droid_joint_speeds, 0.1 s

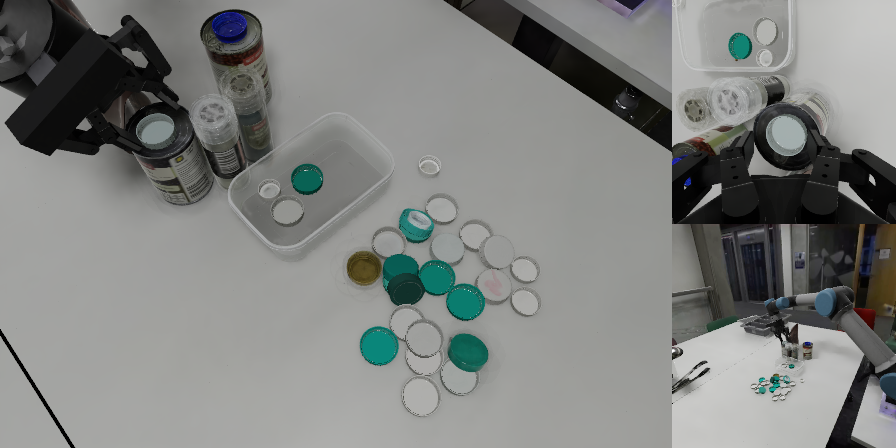R joints -195 -38 48 -79 -96 -103, 732 -81 138, -37 -1 -93, 93 -1 -37, 48. Camera 808 298 547, -30 -34 -89, -74 67 -1

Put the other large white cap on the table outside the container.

[0.00, 0.00, -0.01, 0.01, 0.00, 0.00, 0.43]
